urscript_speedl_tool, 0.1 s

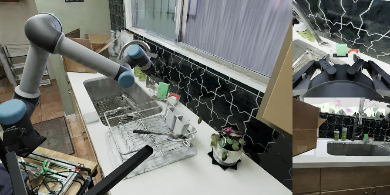R 59 496 1093, 41 74 54, 80 0 -60, 85. Camera 703, 0 51 86, 100 0 0

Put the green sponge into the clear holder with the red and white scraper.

halt
